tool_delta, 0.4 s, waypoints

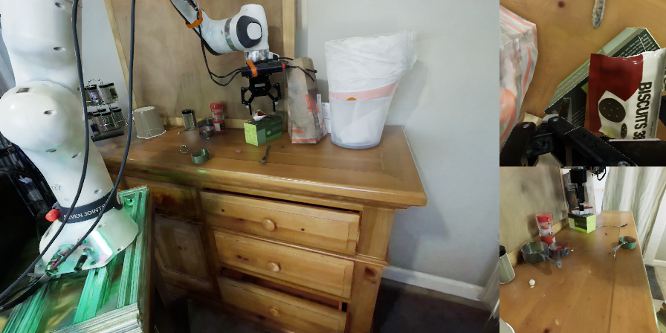R 26 243 917, 2 100 -4, -100 2 -2, 84. Camera 347, -4 45 89, 100 10 0

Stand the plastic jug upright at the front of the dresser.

R513567430477507524465
